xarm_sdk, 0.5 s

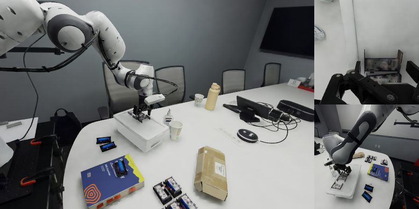R 675 155 137, 0 0 -100, -97 -25 0, 88. Camera 293 -611 664, 47 76 -45, 87 -49 8
arm.set_servo_cartesian([674.7, 154.6, 137.0, 179.8, 0.2, -75.8])
arm.set_gripper_position(850)

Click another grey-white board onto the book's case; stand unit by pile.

arm.set_servo_cartesian([675.1, 154.3, 137.3, 179.8, 0.2, -75.8])
arm.set_gripper_position(426)
